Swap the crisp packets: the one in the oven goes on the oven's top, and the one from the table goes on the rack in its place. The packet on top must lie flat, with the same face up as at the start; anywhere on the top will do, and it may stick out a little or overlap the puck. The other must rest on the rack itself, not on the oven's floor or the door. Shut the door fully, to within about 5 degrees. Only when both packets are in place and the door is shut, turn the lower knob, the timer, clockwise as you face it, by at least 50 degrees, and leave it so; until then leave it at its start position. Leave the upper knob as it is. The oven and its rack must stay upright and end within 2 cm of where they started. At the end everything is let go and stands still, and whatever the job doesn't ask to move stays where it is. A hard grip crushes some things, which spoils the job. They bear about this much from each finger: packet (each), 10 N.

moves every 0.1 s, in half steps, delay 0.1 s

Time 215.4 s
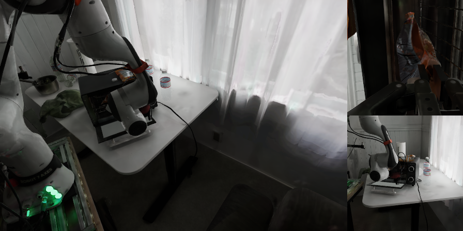C540 R424631442455518588506598483013e425505360

R489502538
R490502536501498496500
R494508532498498496500
R495512530497498495500
R499510526497498495500
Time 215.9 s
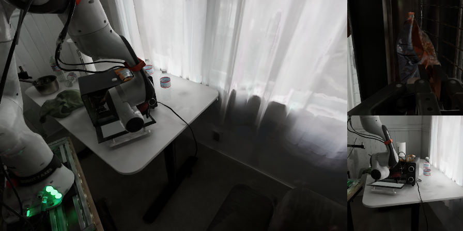C540 R421632446456520588506598481013e424505362

R499510526495498493500
R500510524495498493500
R499506523497498495500
R499502520
R501502517
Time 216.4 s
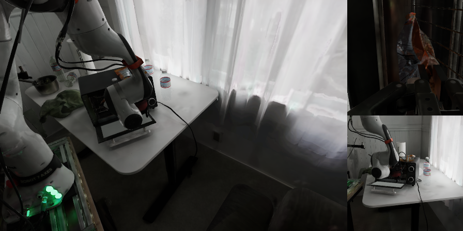C540 R421634447457524587509597477013e423504362

R503502515
R501502514
R501502514
R501502511
R502504507
